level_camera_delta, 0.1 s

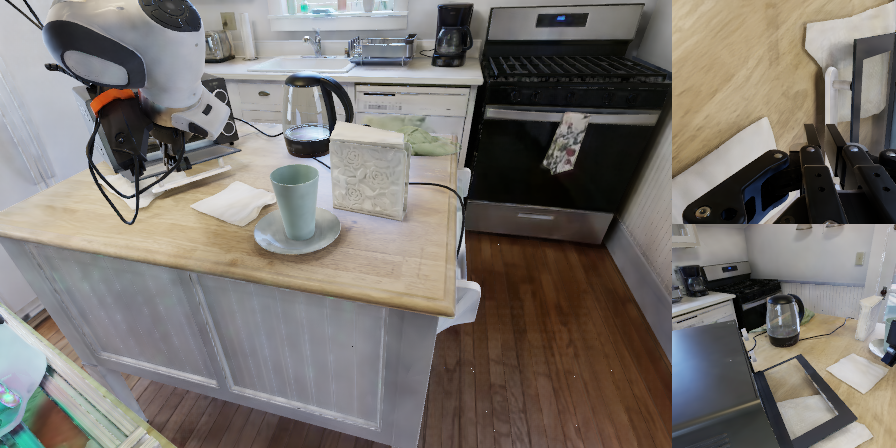R -339 280 663, -40 78 48, -46 -62 64, 12. Camera 408, -2 55 84, 100 3 0

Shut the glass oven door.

R441537526512497506491
